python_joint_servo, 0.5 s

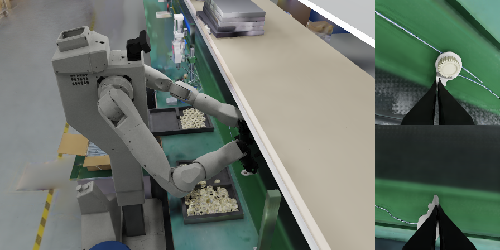R joints -41 -40 61 85 -93 -42 -44, 682 -180 66, 48 6 -87, 11 -99 0, 3. L joints 53 18 -68 -53 -46 -24 72, 704 84 4, 6 4 -100, -51 86 0, 3. Camera 130 -1469 1299, 12 82 -56, 99 -14 0
right.servo_j([-0.724, -0.693, 1.063, 1.485, -1.620, -0.725, -0.767])
right.gripper.move(0.003)
left.servo_j([0.918, 0.311, -1.194, -0.924, -0.795, -0.419, 1.251])
left.gripper.move(0.003)

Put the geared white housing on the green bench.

right.servo_j([-0.724, -0.693, 1.066, 1.483, -1.620, -0.730, -0.767])
right.gripper.move(0.000)
left.servo_j([0.923, 0.333, -1.184, -0.980, -0.776, -0.407, 1.293])
left.gripper.move(0.000)
